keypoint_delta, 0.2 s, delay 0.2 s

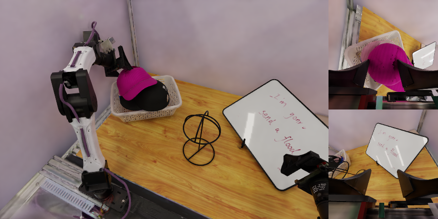R 406 496 239, 34 21 92, 87 29 -39, 85. L -199 512 740, 55 59 59, 81 -55 -21, 85. Camera 732, 0 73 68, 100 1 0

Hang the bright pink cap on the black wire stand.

R500500500 L507499494465520512530473499
